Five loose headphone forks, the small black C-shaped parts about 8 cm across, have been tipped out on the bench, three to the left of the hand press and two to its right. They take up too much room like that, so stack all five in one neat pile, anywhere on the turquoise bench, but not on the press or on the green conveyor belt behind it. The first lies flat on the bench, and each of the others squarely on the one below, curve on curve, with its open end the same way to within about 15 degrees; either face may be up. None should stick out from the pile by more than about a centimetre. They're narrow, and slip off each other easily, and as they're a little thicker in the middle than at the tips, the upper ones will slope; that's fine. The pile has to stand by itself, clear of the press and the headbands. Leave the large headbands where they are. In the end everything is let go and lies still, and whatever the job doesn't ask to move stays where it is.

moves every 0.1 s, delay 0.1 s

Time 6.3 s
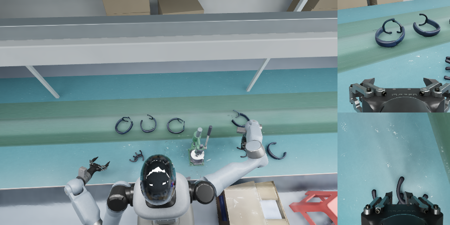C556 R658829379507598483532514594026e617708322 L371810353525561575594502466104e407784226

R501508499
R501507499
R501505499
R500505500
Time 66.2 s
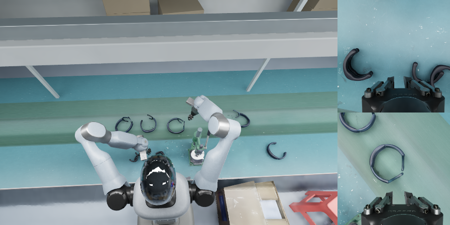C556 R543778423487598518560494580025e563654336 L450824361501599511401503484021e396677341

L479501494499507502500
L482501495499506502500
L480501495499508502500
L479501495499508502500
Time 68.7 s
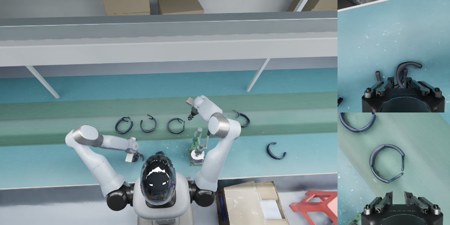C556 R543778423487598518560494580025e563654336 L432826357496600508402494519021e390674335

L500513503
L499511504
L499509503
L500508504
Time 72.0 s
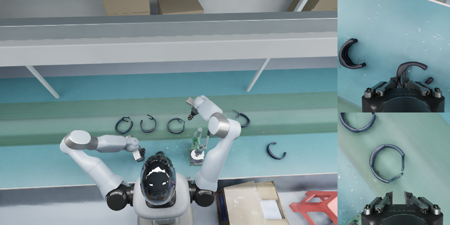C556 R543778423487598518560494580025e563654336 L447823362512599511410516459010e379682331

L519497500498482493491
L517498501498482493491
L518498500497482493491e487518496
L515498500497482493491e486519495
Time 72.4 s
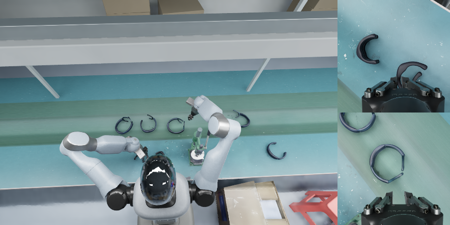C556 R543778423487598518560494580025e563654336 L454822363519597512427522436010e376686330

L514499500497483492491
L509499499498490495491
L507499499497490496491
L509499500497487495491
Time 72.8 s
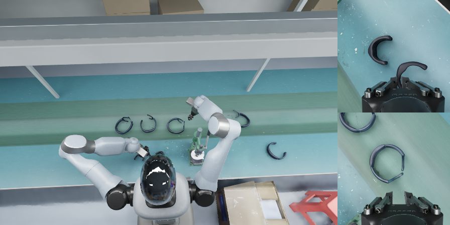C556 R543778423487598518560494580025e563654336 L459821363525596512445525420010e371692328

L506500500498490496491
L505500499497491496491
L506499499497488495491
L505499499497488495491
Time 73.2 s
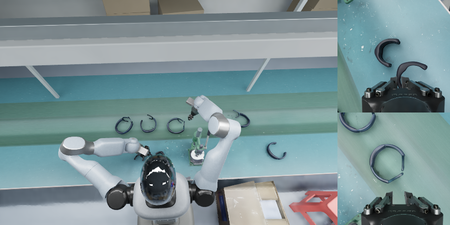C556 R543778423487598518560494580025e563654336 L461820364529595513461524411010e368696327

L506499498496488494491
L507499499495486493491
L504500499497489495491e497503497
L501501500499496499491e501497501
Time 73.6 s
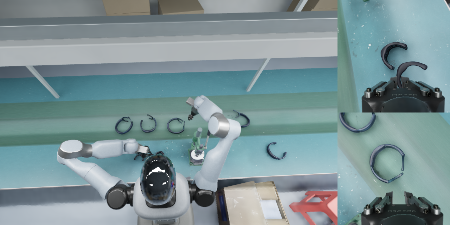C556 R543778423487598518560494580025e563654336 L463820363534593513478522405010e366700324

hold
hold
hold
hold
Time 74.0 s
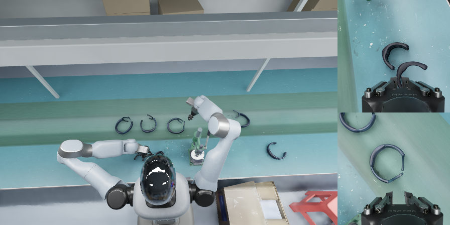C556 R543778423487598518560494580025e563654336 L463820363534593513479521404010e367699326

L512501505501499500491
L524502510502498499491
L530503512
L526503512502499500491e523498528
L517502510e519492520
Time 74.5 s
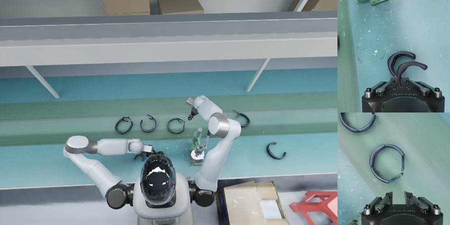C556 R543778423487598518560494580025e563654336 L474821367535592517482524405010e373701333

L512502507501499500491
L512503508
L513503507501499500491e517494515
L511503507e518490514
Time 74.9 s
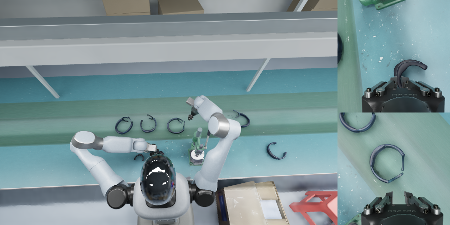C556 R543778423487598518560494580025e563654336 L479822369535592518483525405010e378700339

L505501504
L501503504
L500506502e510492506
L501507501e513490508
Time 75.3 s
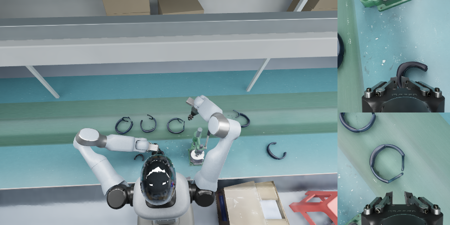C556 R543778423487598518560494580025e563654336 L481823371535592519483526405010e383697342

L500506502
L500503503
L500504501
L500506500e509493505
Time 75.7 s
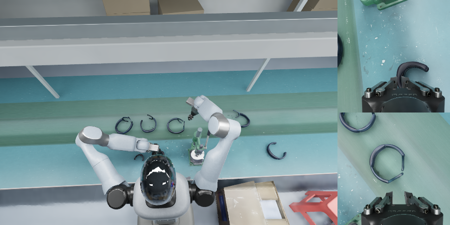C556 R543778423487598518560494580025e563654336 L482825371535592519483526405010e387695345

L499506500e511491505
L498502502501500500517
L498500502501499500517
L500500500500500500515
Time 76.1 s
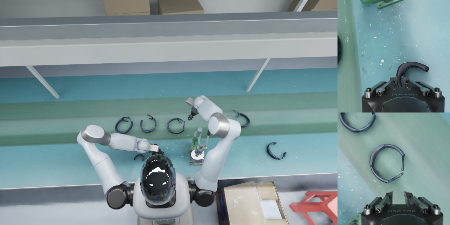C556 R543778423487598518560494580025e563654336 L482826371535592519483526405021e389694346

L500500499500500500505
hold
hold
hold
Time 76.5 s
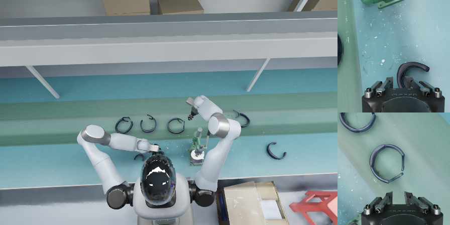C556 R543778423487598518560494580025e563654336 L482826371535592519483526405025e389693345

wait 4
L498491499
L497481498
L487481497498499502500
L478486495497498505500
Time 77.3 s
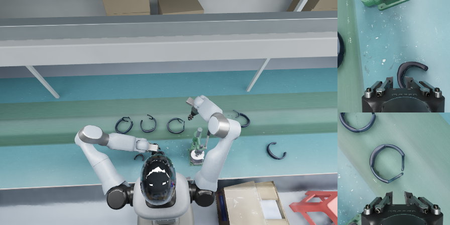C556 R543778423487598518560494580025e563654336 L479821370534592518483525405025e388690343

L471496496496498506500e502478490
L470504496496498506500e505481494
L467508498496498507500
L467508498496498506500
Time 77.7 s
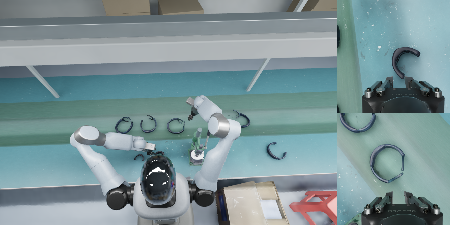C556 R543778423487598518560494580025e563654336 L467822368525596514484518403025e387683339

L467507500497498506500
L467507499497497507500e504490497
L467507499497497507500e507489499
L467507499496498506500
